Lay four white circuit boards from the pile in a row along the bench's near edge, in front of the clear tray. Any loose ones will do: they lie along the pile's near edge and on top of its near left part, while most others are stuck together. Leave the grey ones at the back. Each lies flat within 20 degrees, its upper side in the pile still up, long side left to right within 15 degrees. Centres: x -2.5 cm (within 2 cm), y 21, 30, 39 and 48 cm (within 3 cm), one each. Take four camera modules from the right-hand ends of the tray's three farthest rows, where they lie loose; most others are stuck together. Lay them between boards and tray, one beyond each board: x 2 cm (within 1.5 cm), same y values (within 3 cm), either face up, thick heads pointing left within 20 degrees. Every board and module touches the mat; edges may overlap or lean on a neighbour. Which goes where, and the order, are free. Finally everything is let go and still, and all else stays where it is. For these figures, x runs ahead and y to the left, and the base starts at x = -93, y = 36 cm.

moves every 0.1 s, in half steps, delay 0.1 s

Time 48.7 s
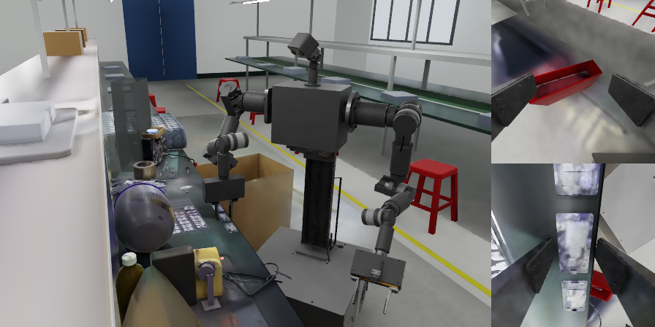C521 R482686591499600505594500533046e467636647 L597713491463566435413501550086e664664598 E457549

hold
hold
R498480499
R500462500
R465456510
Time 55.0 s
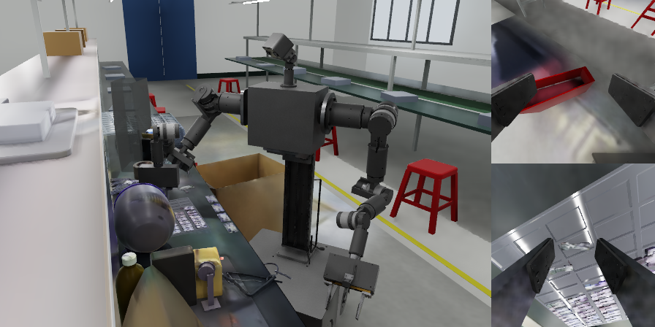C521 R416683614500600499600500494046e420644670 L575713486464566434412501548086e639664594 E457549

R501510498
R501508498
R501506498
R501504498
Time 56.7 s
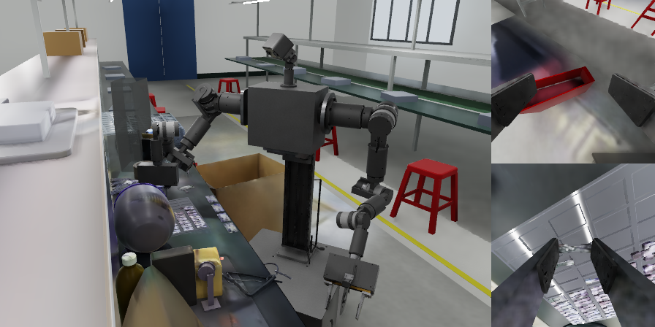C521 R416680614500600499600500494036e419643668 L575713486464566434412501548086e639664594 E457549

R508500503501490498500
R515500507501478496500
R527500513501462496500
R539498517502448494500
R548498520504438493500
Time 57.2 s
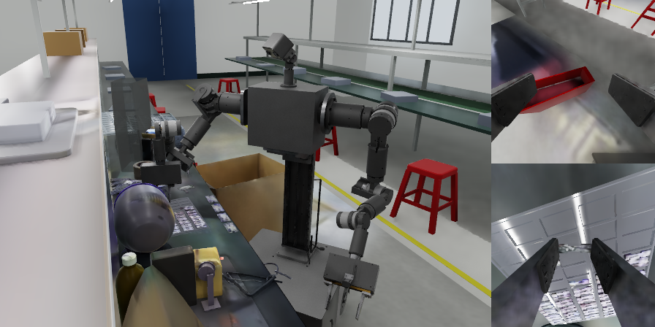C521 R421680616503600500599497517036e419644669 L575713486464566434412501548086e639664594 E457549

R554498522504430493500
R555498525504426493500
R555498525504426493500e489490501
R553498524505426491500e490488499
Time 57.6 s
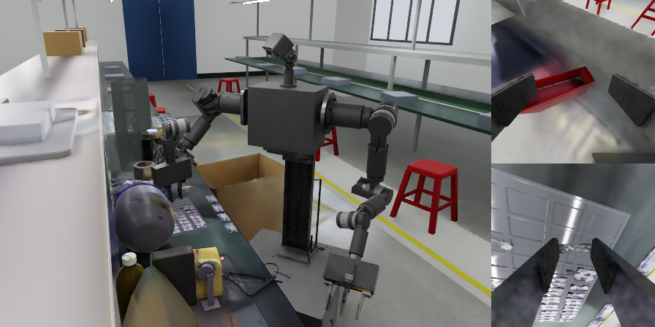C521 R434680622507600507570490571036e419643668 L575713486464566434412501548086e639664594 E457549

R553498524505426491500
R556498523503428492500
R555498525503426492500
R551500523505426491500
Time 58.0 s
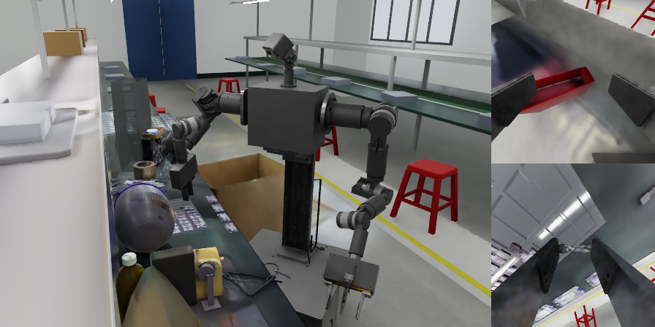C521 R446680627507599514518485597036e419642666 L575713486464566434412501548086e639664594 E457549

R550500521504428493500e499488478
R539502517502442494500e497486484
R529506514502456494500
R518518508501474496500
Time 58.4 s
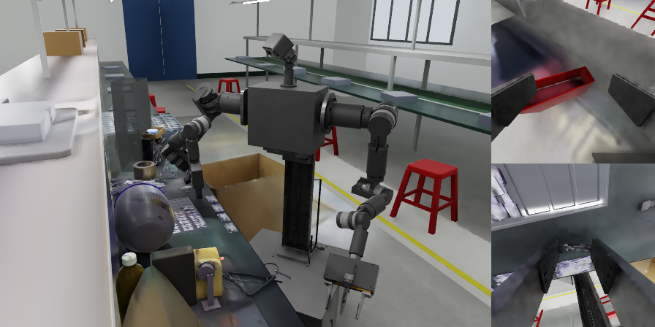C521 R455680631504598519473483595036e419641663 L575713486464566434412501548086e639664594 E457549

R509528503501488498500
R504516501500496500514
R500502500500500500506
hold
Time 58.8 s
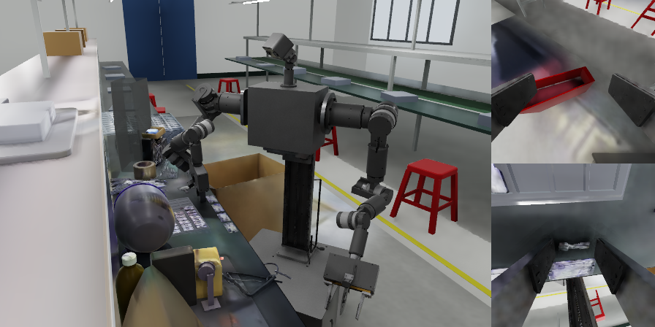C521 R456684632504598519467483593044e420641664 L575713486464566434412501548086e639664594 E457549

hold
hold
hold
R498482499499504502500
R494464498499510502500
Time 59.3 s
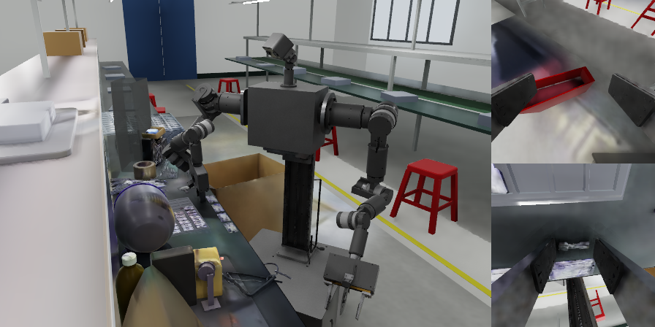C521 R456683632504598519468483593042e420641664 L575713486464566434412501548086e639664594 E457549

R477470486499530504500
R457482477496548505500
R439490469496564507500e468480521
R424496462495574509500e465478522
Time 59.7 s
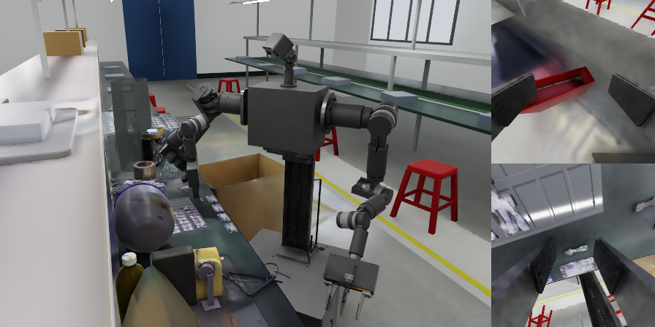C521 R448678627506599516503484599042e417639664 L575713486464566434412501548086e639664594 E457549

R419496458493576508500
R421496459495578509500
R420496461495576509500
R420494461493576508500
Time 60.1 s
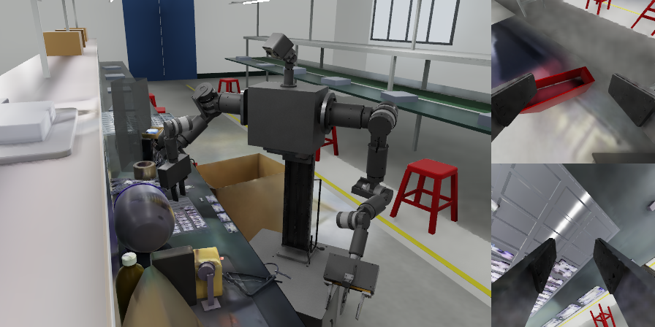C521 R432678619506599509553489584042e412636667 L575713486464566434412501548086e639664594 E457549

R421494459495576509500
R421496459495576509500
R437498467496566507500
R453500476496554507500
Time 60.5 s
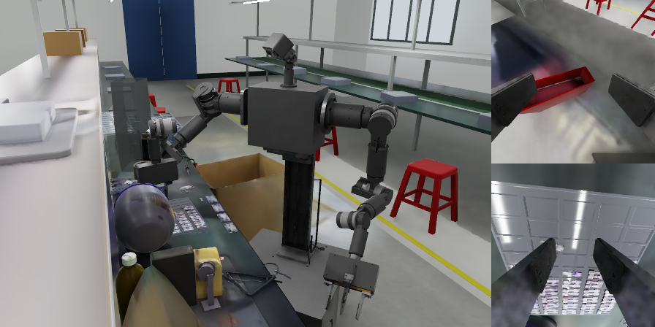C521 R415677611503600502592497540042e410634667 L575713486464566434412501548086e639664594 E457549

R473514480496532505500
R487528483499512502500e515514494
R495522490e513512494
R502512494
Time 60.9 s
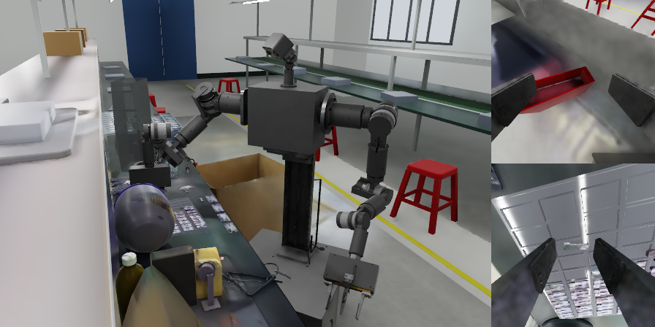C521 R409681606500600500598500519042e412634666 L575713486464566434412501548086e639664594 E457549

R501508496
R501506498
hold
hold
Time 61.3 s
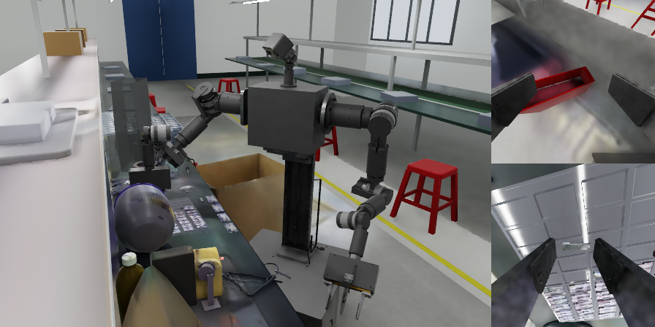C521 R410682605500600499598500519042e412635665 L575713486464566434412501548086e639664594 E457549

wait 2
R503506499
R505514497
R503512497
R501510498
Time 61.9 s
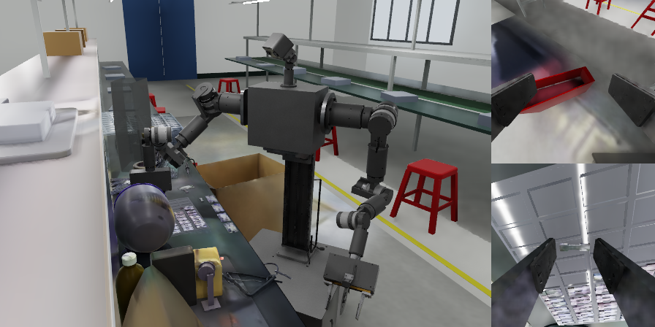C521 R410684605500600499598500519042e413636666 L575713486464566434412501548086e639664594 E457549

R501508498
R501506498
R501504498
hold
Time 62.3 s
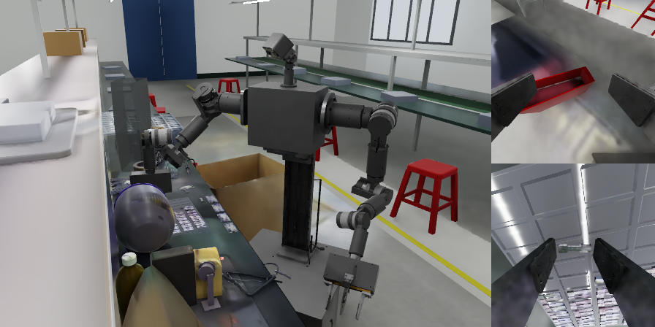C521 R410685605500600499598500519042e413636666 L575713486464566434412501548086e639664594 E457549

R500500500498500499487
R500500500498500499487
R502500501500500500494
R502500501500500500494
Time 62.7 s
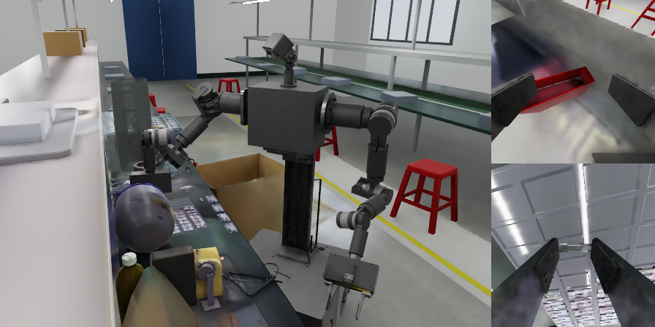C521 R410685604500600498598501519036e413637666 L575713486464566434412501548086e639664594 E457549

R500500500500500500494
R500500500500500500504
hold
R500496500
R500490500
R500476500
R500466500
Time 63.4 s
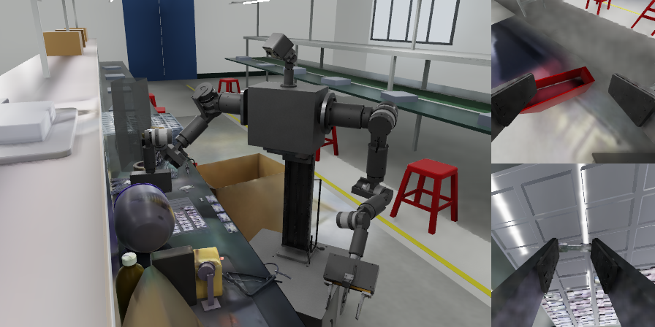C521 R410684605500600499598500519036e413636666 L575713486464566434412501548086e639664594 E457549

R500478500
R500494500
hold
hold
